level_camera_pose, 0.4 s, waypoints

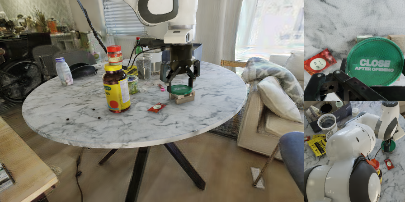R 91 238 552, -1 100 -3, 94 2 35, 85. Camera 280, -2 45 89, 100 6 0
R523560388499600497594502535085

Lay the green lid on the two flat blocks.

R524560390500600500593500537046
